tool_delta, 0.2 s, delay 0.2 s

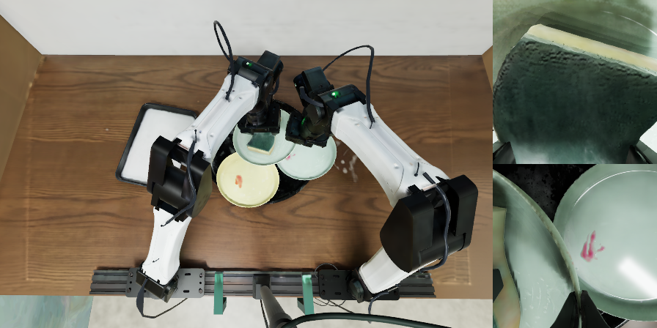R 134 659 303, -12 98 15, 96 15 -22, 4. L 46 670 330, 21 98 -4, 97 -22 -9, 54. Camera 789, 0 94 33, 100 1 0

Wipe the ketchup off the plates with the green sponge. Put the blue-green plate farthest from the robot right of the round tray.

R500500500500500500496 L498495460503497490459
